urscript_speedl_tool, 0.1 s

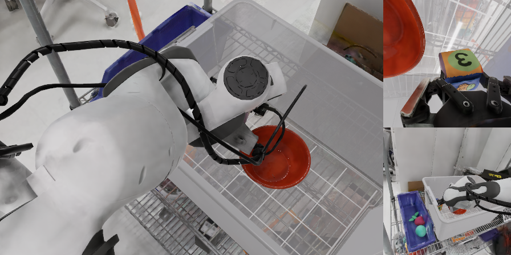R 103 761 524, 6 88 48, -89 -17 42, 71. Camera 829, 0 86 51, 100 0 0

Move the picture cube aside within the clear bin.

speedl(in_tool([0.000, 0.006, 0.002, 0.00, 0.00, 0.00]), a=5)
rq_move(166)
